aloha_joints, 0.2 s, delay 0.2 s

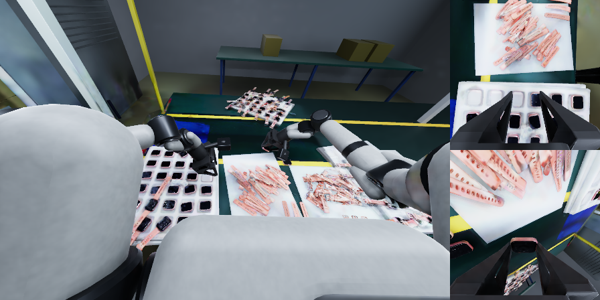R joints -32 34 -20 -79 -81 -70 -25, 567 -161 86, 22 48 -85, 1 87 49, 43. L joints -32 70 -46 -140 19 45 -46, 389 83 134, 2 -49 -87, -100 -9 3, 49. Torso joints 526. Base. Camera 60 56 567, 70 -2 -71, 1 -100 4
[-0.564, 1.215, -0.808, -2.443, 0.337, 0.783, -0.806, 0.55, -0.559, 0.597, -0.347, -1.373, -1.408, -1.224, -0.443, 0.48, 0.526, 0.000, 0.000, 0.000]

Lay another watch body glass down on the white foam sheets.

[-0.718, 1.180, -0.989, -2.449, 0.297, 0.928, -0.782, 0.56, -0.613, 0.533, -0.374, -1.294, -1.511, -1.229, -0.502, 0.36, 0.526, 0.000, 0.000, 0.000]
